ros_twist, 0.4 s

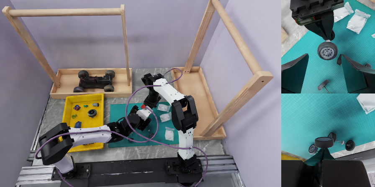R 309 -128 95, -9 4 -100, -57 -82 1, 1. L 259 -85 134, 72 -57 -40, -68 -71 -21, 66. Camera -156 -49 972, 57 -3 -82, -5 -100 1

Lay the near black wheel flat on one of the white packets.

right_twist: {linear: {x: 0.000, y: 0.000, z: 0.000}, angular: {x: 0.00, y: 0.00, z: 0.00}}
right_gripper: {position: 0.000}
left_twist: {linear: {x: 0.000, y: 0.000, z: 0.000}, angular: {x: 0.00, y: 0.00, z: 0.00}}
left_gripper: {position: 0.066}
